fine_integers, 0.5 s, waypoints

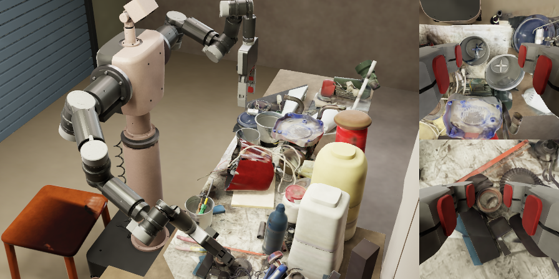R 526 -419 26, 27 47 -84, 86 -51 0, 54. L 390 278 254, -1 6 -100, 6 100 6, 100. Camera 883 -1532 1310, -29 77 -56, 94 35 0
52623,-41879,2641,-24071,-13767,-7041,5419,38974,27755,25366,-932,-31320,-916,10048

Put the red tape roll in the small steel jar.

52345,-41988,2297,-23986,-13908,-6994,5145,38957,27720,25372,-858,-31343,-926,9984
